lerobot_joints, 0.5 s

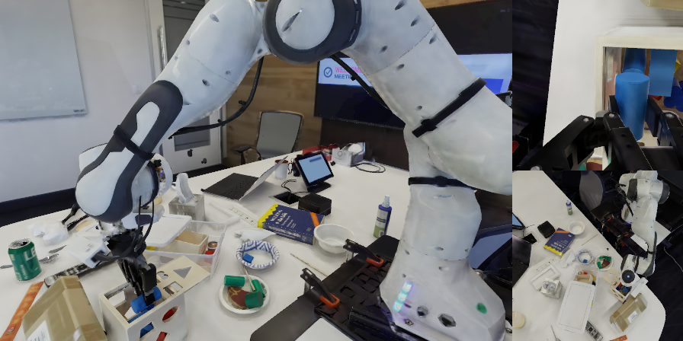R joints 46 45 -5 -101 14 130 113, 427 396 152, -27 -7 -96, 95 12 -28, 30. Camera -97 557 635, 69 -65 -33, -68 -74 3
{"j1.pos": 45.6, "j2.pos": 44.7, "j3.pos": -5.4, "j4.pos": -101.5, "j5.pos": 14.0, "j6.pos": 130.1, "j7.pos": 112.6, "grip.pos": 34}

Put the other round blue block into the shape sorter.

{"j1.pos": 44.2, "j2.pos": 49.8, "j3.pos": -4.0, "j4.pos": -98.8, "j5.pos": 15.0, "j6.pos": 134.0, "j7.pos": 111.2, "grip.pos": 0}
